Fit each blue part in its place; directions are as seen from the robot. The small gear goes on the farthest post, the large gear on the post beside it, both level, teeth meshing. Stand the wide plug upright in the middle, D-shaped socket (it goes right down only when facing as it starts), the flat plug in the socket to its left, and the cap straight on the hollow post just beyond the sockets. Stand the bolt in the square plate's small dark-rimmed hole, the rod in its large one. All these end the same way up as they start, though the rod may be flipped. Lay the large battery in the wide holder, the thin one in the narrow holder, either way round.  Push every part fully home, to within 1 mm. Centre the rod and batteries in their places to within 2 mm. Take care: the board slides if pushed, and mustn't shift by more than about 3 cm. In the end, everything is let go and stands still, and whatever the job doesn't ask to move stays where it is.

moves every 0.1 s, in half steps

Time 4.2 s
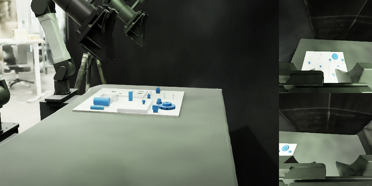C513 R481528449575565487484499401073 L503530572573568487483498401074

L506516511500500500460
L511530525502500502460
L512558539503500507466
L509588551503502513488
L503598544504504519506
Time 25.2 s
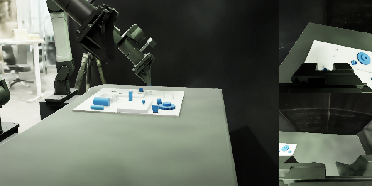C513 R481528449575565487484499401073 L510573592569572505506501400011

L514502519499496494490
L512504513499498494490
L507508508
L503510507
L498516508
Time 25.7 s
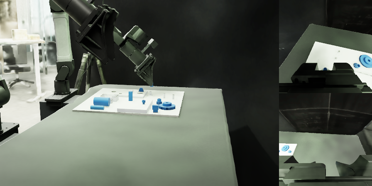C513 R481528449575565487484499401073 L512573593571570506507501400011

L494520507
L492520507
L489518506
L490512506
L492510507
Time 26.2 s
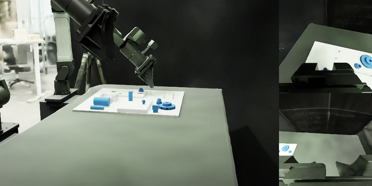C513 R481528449575565487484499401073 L512575593571570506507501400011

L492510507
L492508507
L491508504
L495504503
hold
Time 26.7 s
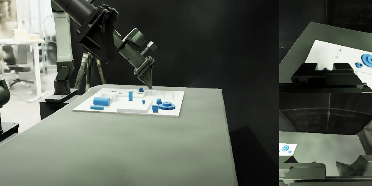C513 R481528449575565487484499401073 L511576594571570506507500400011

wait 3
L498502500502500502490
L496508501
L494512501501500504490
L492516500501500506490
L496516501501500506490
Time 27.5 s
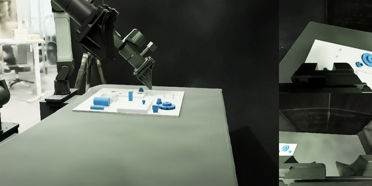C513 R481528449575565487484499401073 L511577594571571505507501400011

L496518501501500506490
L494516501501500506490
L496514499501500506490
L496512499
L496510499
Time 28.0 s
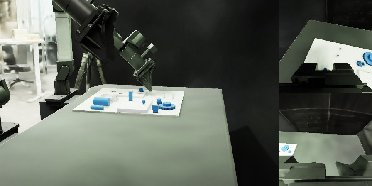C513 R481528449575565487484499401073 L510579594569572505507501400011

L492518500501500506490
L488524499500500510490
L488528499500500510490
L488526497500498510490
L488526497500498510490
L490520498498498508490
